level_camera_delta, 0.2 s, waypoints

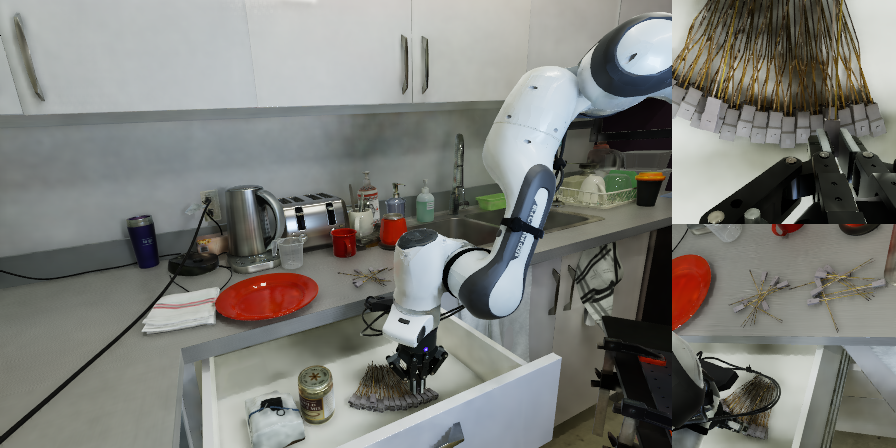R 136 513 582, 0 100 9, 99 -1 16, 12. Camera 383, -2 24 97, 100 7 0

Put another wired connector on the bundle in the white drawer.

R502512500501502501488
